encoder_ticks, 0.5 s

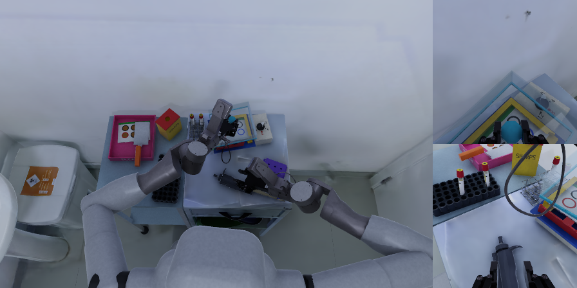R joints 71 76 -98 -129 65 18 3, 357 -75 112, 41 71 -57, 87 -50 -1, 31. L joints -54 25 63 -104 -79 40 42, 544 -48 180, 73 -48 -48, -55 -84 1, 24. Camera 30 -1 1134, 40 1 -92, 2 -100 0
2861,2914,931,577,2783,2249,2081,31,1435,2334,2761,865,1148,2499,2531,24

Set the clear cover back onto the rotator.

2861,2914,931,577,2783,2249,2081,32,1450,2344,2774,864,1164,2484,2520,0
